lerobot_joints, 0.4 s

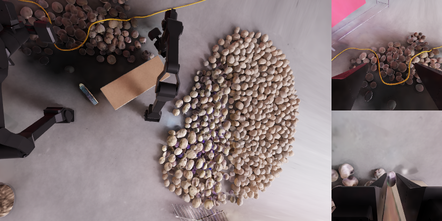R joints -7 114 93 -71 0 44, 367 -272 86, -2 1 -100, -78 -63 1, 13. L joints -1 71 75 -45 0 0, 353 225 279, 75 -1 -66, -1 -100 0, 86. Camera 70 -123 861, -4 -23 -97, 1 -97 23
{"right_j1.pos": -7.0, "right_j2.pos": 113.6, "right_j3.pos": 93.2, "right_j4.pos": -71.0, "right_j5.pos": -0.2, "right_j6.pos": 44.0, "right_grip.pos": 15, "left_j1.pos": -0.9, "left_j2.pos": 70.8, "left_j3.pos": 74.5, "left_j4.pos": -45.0, "left_j5.pos": 0.0, "left_j6.pos": -0.2, "left_grip.pos": 100}

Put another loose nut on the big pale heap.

{"right_j1.pos": -17.0, "right_j2.pos": 96.5, "right_j3.pos": 84.5, "right_j4.pos": -76.0, "right_j5.pos": -0.2, "right_j6.pos": 42.1, "right_grip.pos": 0, "left_j1.pos": -0.9, "left_j2.pos": 70.8, "left_j3.pos": 74.5, "left_j4.pos": -45.0, "left_j5.pos": 0.0, "left_j6.pos": -0.2, "left_grip.pos": 100}
